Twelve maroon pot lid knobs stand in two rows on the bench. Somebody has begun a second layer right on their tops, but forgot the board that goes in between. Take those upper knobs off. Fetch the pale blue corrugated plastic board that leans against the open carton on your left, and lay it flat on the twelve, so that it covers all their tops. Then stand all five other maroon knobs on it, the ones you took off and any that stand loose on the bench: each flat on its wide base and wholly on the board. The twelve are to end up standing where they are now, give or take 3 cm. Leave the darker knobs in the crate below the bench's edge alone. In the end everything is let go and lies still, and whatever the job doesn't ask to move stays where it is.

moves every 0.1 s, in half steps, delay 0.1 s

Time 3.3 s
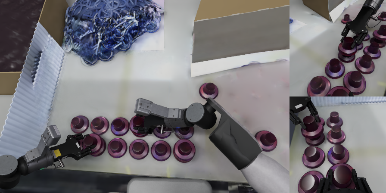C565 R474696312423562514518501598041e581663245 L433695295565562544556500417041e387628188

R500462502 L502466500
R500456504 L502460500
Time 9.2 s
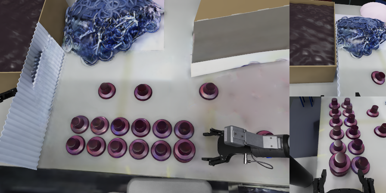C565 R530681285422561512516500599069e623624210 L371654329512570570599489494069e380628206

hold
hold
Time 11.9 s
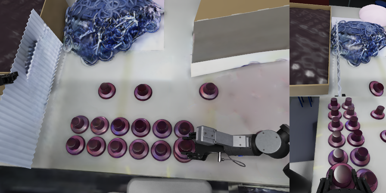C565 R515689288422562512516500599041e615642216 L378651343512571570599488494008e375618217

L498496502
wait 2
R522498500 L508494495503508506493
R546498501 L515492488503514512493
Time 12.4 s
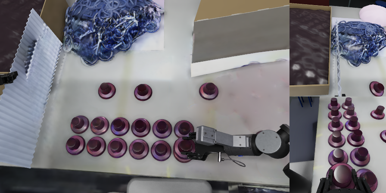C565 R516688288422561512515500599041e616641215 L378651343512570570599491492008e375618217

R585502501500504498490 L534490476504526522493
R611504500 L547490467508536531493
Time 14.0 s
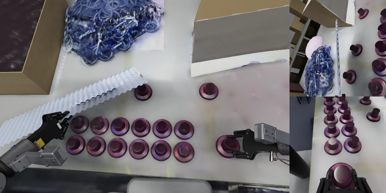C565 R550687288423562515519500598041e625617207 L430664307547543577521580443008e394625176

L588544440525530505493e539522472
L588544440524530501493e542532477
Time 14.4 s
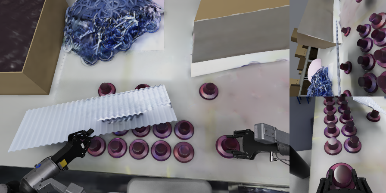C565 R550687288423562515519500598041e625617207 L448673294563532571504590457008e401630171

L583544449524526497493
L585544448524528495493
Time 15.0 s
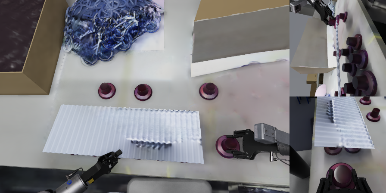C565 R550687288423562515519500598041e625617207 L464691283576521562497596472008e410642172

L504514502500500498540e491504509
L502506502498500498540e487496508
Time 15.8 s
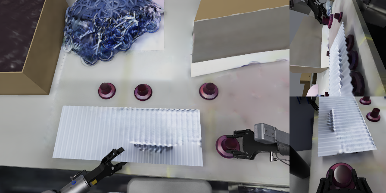C565 R550687288423562515519500598041e625617207 L464698282576525560497593464069e408643174

L504510496
L502504498
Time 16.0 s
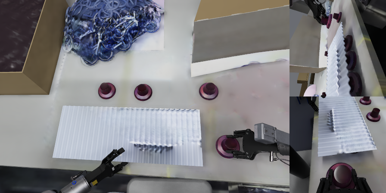C565 R550687288423562515519500598041e625617207 L464699282576526560497593463069e408643174

hold
hold
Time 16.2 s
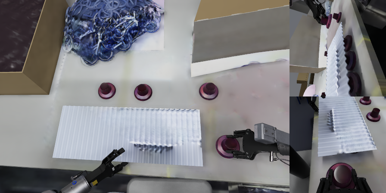C565 R550687288423562515519500598041e625617207 L464699282576526560497593463069e408642174

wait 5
R472500501 L480494484
R444498502 L460488468
R401494501 L445464458492490497500
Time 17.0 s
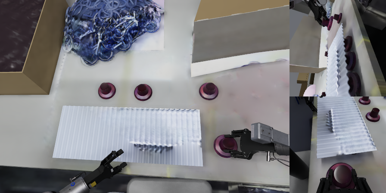C565 R545688288423562515520501598041e625619209 L461698279576526560498593463069e407639172

R374492508 L438444453485482490500
R354482512504496504490 L453446477476474483500e488414461
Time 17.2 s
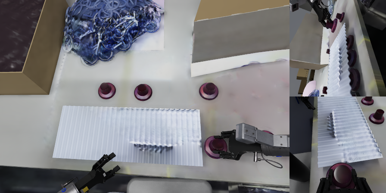C565 R534690288425564514520502598041e622626212 L455691275573525564505591458069e406632168

R351478515505496506490 L466460506467466477500e489432475
R352480512503496506490 L479478547467466475500
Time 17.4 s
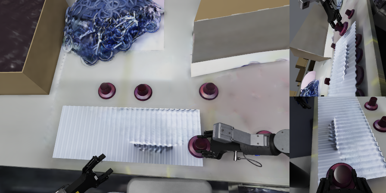C565 R520689290425564515520501598041e617638216 L451687276566527570520584449069e405626166

R352480510503498506490 L477494579467466475500
R352482508503498506490 L482500595469466475500
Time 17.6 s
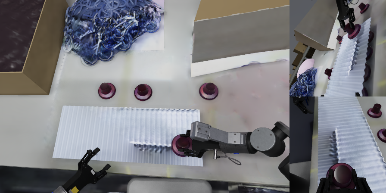C565 R506689291424564515520501598040e610648221 L447687284559531575535574442069e403625167

R352484504503496506490 L485504596471466475500
R376502506 L485504598473466473500
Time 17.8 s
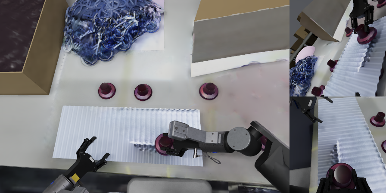C565 R491688292423563515519500598040e601656227 L445688294551535578550562440069e401629171

R396516504 L483502600471466473500
R444528500 L485500602471466475500
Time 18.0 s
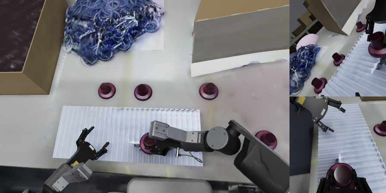C565 R481690293423562515519500598040e594661232 L442690303544540580564549440069e400635176

R479530496 L485498604473466475500
R500524500500500498530 L483498604473464473500
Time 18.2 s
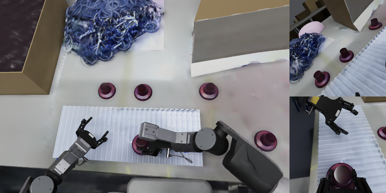C565 R478692293422561515518499598040e591662232 L440691313537546580575535445069e401643182

R500512496498500498530 L479498605473464473500
R498502498498500500526 L481496605473464475500
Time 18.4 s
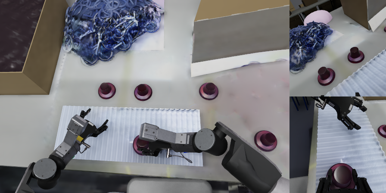C565 R478693292423562515518500598062e591662232 L438693323531553579585521452069e403651191

R500502500500500500508 L480496607475464475500
L487492586482472480500
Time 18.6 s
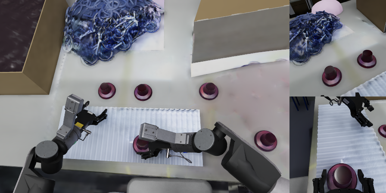C565 R478694292423562515518500598069e591662232 L435694333526559577592508463069e407659201

L491492565488480485500
L498494534495490492500
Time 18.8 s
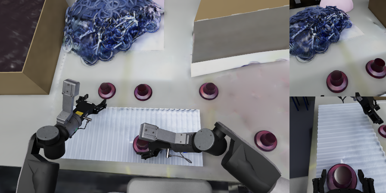C565 R478694292423562515518500598069e591662232 L434694339523561575595501470069e410663209

L499496512
hold
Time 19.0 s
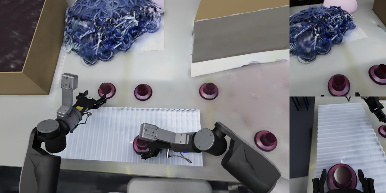C565 R478694292423562515518500598069e591662232 L434693341523561576596500471069e411664211

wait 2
R508476499500502500500 L504514514
R514452498500506500500 L507528527
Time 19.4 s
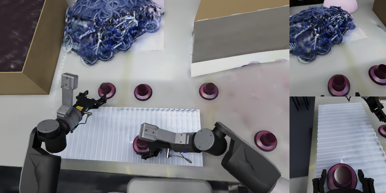C565 R479692292423562515519500598069e592662232 L435694342523562575596500471069e411664212

R546440517500518502500 L513544545
R576444532500528502500 L516556557
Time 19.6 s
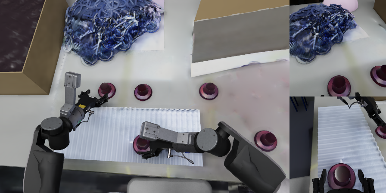C565 R482686293423562519524500597069e594661230 L436698346523561576596501471069e413665216

R602478553500532500500 L515548549
R612506566500532500500 L512532537
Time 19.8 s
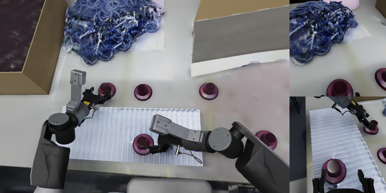C565 R492682298426561527535500594069e597660226 L437704351523562575596500471069e414666220

R621522573500534498500 L508522531500500500486
R621524573498532498500 L509520527500500500486
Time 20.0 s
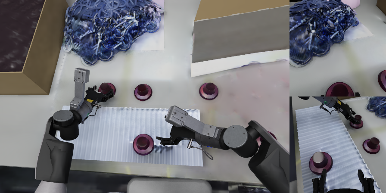C565 R504684306430561536546500589069e600658221 L438707354523562575596500471065e415667223

R621526573498532498500 L506508517500500500460
R621524575500534498500 L503500506500500500460
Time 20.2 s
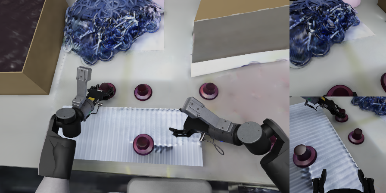C565 R516686314434562544555500583069e602656218 L439708356523562575596500471045e416667225

R621524571500532500500 L498496502500500500460
R621522571500532500500 L498496500500500500460
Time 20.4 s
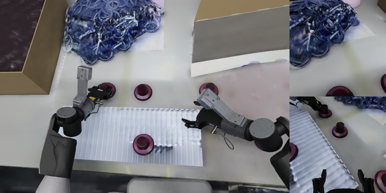C565 R527688321439561551564500577069e603656216 L439708356523562575596500471041e416667225

R621522573498534500500 L498476502502500500460
R617520574498532500500 L500458502502500500460
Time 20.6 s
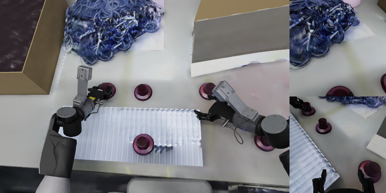C565 R540691328446562557573500568069e603656215 L439707356523562575596500471041e416667225

R593514558500524500500 L498438502
R567506545502518502500 L496426502
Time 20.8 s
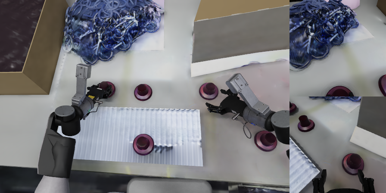C565 R550693334452562562579500562069e603656216 L439702355523563575596500471041e416667226

R533502525500510502500 L497448506
R511498511 L497476506
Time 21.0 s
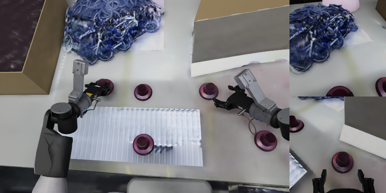C565 R554694337454562564581500558069e603656216 L439696356523562575596500471041e415667226

R500496504 L498496500
L498496500
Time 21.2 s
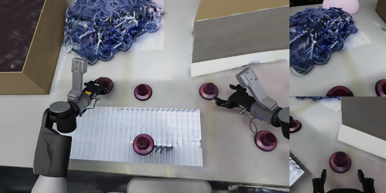C565 R554693337454562564581500558069e603656217 L439696356523562575596500471041e415667226

L498496500
L498496500
hold
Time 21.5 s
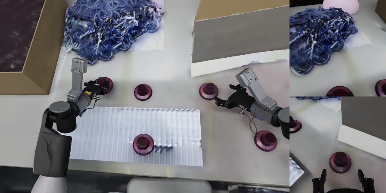C565 R554693337454562564581500558069e603656217 L439696356523561576596500471041e415667226

hold
hold
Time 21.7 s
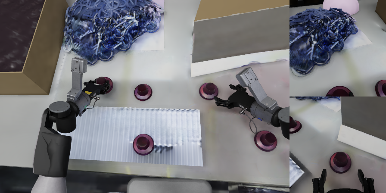C565 R554693338454562564581500558069e602656217 L439695356523561576596500471041e414666226

hold
R491514511 L499484476500508500490
R485528524 L499468452500518500490
R470546536 L491460417500530502490
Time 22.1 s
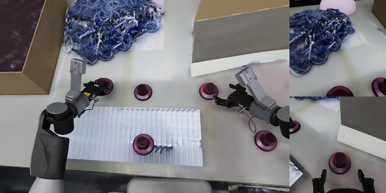C565 R553696340454562564582500558069e601657219 L440692351529561574593499464041e410664222

R465556546 L491458386500540502490
R466548540 L487476369500540504490
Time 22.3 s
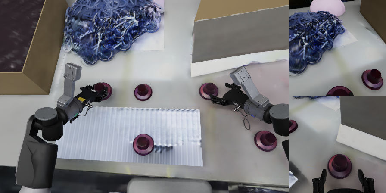C565 R550702344454562564582500558069e598659223 L440687340540561569587499451041e402658214

R475534531 L487496363498538504490
R481524526502500500486 L489524383496538502490
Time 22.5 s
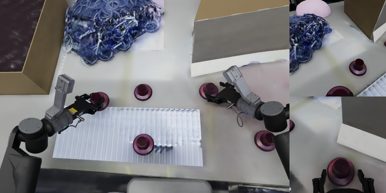C565 R548705348454562564582501558069e595661226 L439685326549560563579500439041e396651205

R482520522502500500486 L490538409498536502490
R487510511500500500460 L489544451498520502490
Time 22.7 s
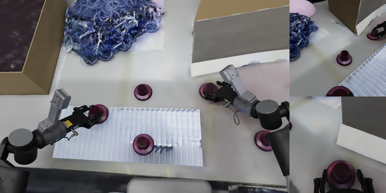C565 R546708350454561564582500558057e594662228 L439688317558560555569500428041e393646199

R494502505500500500460 L490542485496506502490e490488501
R498498500500500500460 L498526498498502502529e493494507
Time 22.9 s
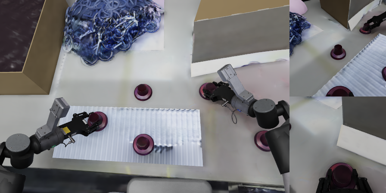C565 R545708350454561564582500558041e593662229 L438692315558561553567500426041e391644198

R498498500500500498460 L500510500500502500529
R498480500500500498460 L500502502500500500525
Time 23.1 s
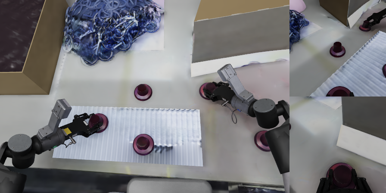C565 R546708350455562564582500557041e593662229 L438693315559562553567500426062e391643199

R498460500500498500460 L500504500500500500508
R500438502
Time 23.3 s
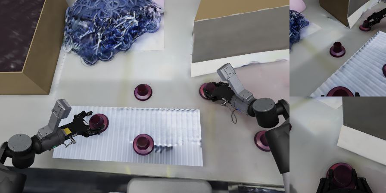C565 R545705350454562563582501558041e594661229 L438693315558562553567500426069e391643199

R504428504
R500452504
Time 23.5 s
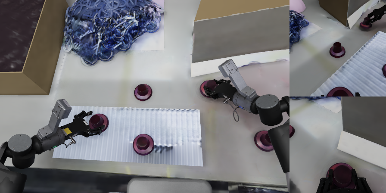C565 R545698350454563563582501558041e595661230 L438694315559562553567500426069e391643199

R500480504
hold
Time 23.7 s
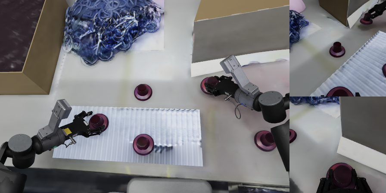C565 R545696351454562564582501558041e595660230 L438694315559562553567500426069e391643199

hold
R482488484502494500490 L496480498
R464478470502488500490 L493460495
